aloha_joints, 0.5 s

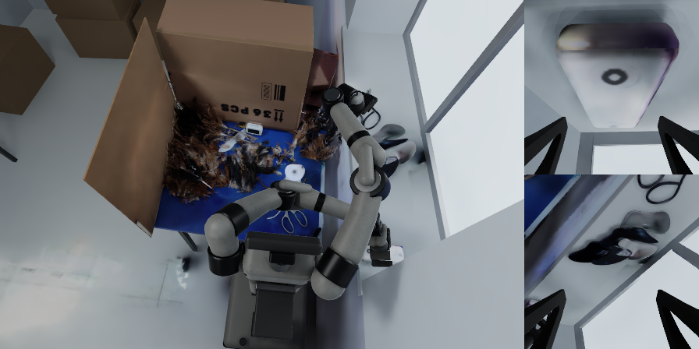R joints -112 22 -92 -59 16 68 -82, 512 -263 520, 12 -38 -92, 70 -63 35, 89. L joints -53 -40 -86 -75 -96 -59 -30, 106 -401 264, -3 -50 -86, 100 -6 0, 89. Camera -194 48 1392, 46 2 -89, 7 -100 1
[-0.929, -0.704, -1.493, -1.317, -1.677, -1.023, -0.525, 0.99, -1.955, 0.385, -1.611, -1.034, 0.277, 1.195, -1.423, 0.99]

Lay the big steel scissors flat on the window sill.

[-1.013, -0.437, -1.334, -1.620, -1.270, -1.105, -0.903, 0.47, -1.955, 0.385, -1.611, -1.034, 0.277, 1.195, -1.423, 0.99]
